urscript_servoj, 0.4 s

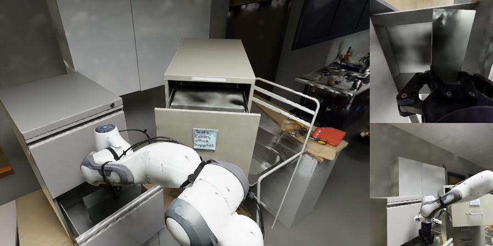R joints 25 4 -13 -113 4 122 -83, 577 130 335, 7 6 -100, -100 -5 -8, 55. Camera -144 264 1116, 69 -49 -54, -58 -82 0
servoj([0.4375, 0.0648, -0.2351, -1.9757, 0.0680, 2.1258, -1.4543])
rq_move(94)

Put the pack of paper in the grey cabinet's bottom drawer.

servoj([0.4278, 0.0490, -0.2352, -2.0144, 0.1232, 2.1122, -1.4907])
rq_move(203)
